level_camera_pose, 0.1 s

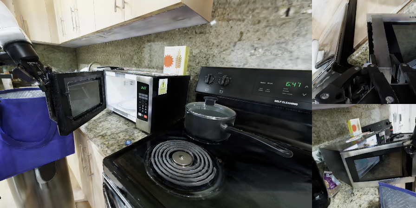R -431 102 500, 49 87 -5, 7 1 100, 25. Camera 329, 1 29 96, 100 -5 0
R392526375549587495507501600025

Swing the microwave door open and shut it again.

R396525375550586498504500600000
